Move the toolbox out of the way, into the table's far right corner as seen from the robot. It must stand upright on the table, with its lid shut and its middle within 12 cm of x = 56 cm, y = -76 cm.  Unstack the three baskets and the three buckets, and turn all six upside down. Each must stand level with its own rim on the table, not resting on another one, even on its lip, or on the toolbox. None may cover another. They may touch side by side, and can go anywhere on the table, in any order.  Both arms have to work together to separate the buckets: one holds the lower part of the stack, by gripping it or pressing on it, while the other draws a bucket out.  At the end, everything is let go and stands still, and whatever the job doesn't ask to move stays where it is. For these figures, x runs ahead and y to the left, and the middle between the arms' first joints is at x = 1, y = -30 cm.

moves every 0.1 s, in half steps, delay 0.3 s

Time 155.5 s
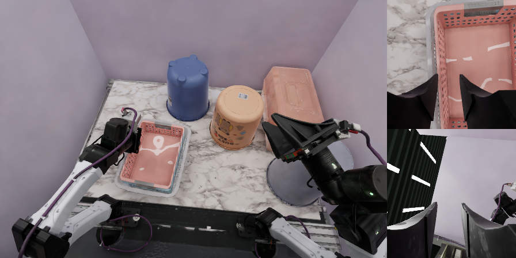C558 R543589314451473582485596523037 L443690357514565574598503478036

L491492499494496494500
L497492501496498495500
L503492502
L503492502
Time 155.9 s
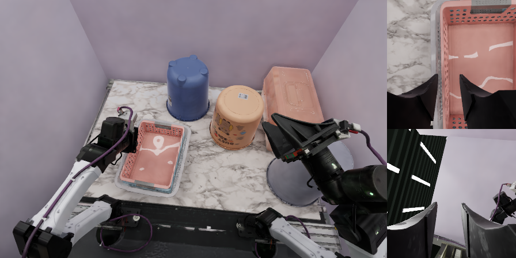C558 R543589314451473582485596523037 L440691356512567573598501482036

L502492504
L502492504
L502492504
L501498503
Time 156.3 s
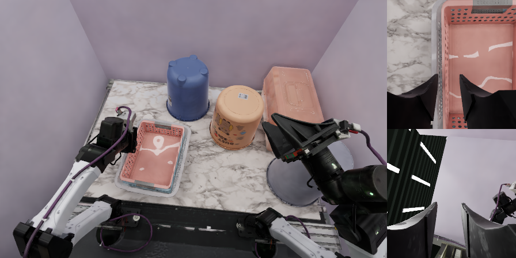C558 R543589314451473582485596523037 L440690356513567573599500483036

L502504501
L500506500
hold
hold
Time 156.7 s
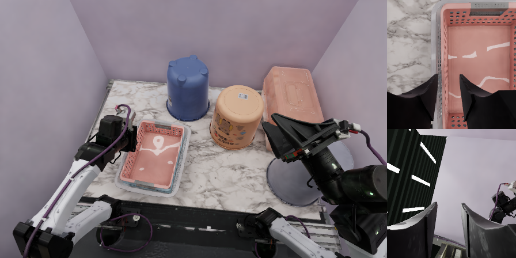C558 R543589314451473582485596523037 L440689356514568572598499482036

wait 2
L497510505
L494520510
L492532514
L493546517499502502500
L498558515
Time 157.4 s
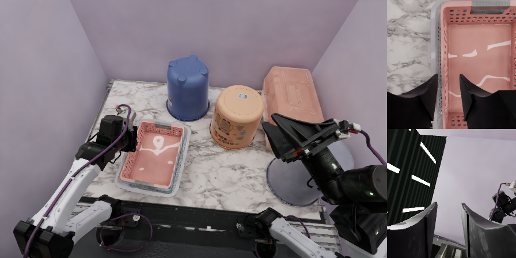C558 R543589314451473582485596523037 L440690356513568572599498483036

L501562514501506503500
L504560514503506502500
L503556515506506501500
L503552518506504501500
